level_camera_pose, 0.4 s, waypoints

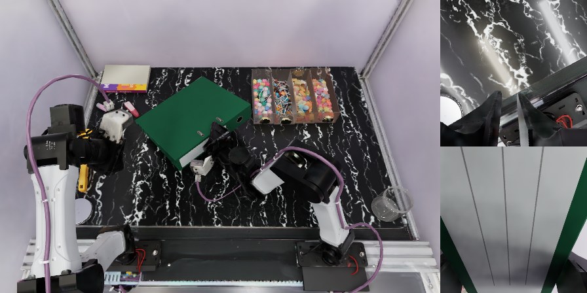R -33 828 546, -63 9 77, -8 -100 5, 68. L -278 691 359, 29 83 47, 86 -2 -50, 15. Camera 949, -1 86 51, 100 2 0
R492707387437509577492400505068 L430673340529583547586498450015

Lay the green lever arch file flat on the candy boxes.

R532700401469501595500400501027 L430673340529583547586498450016
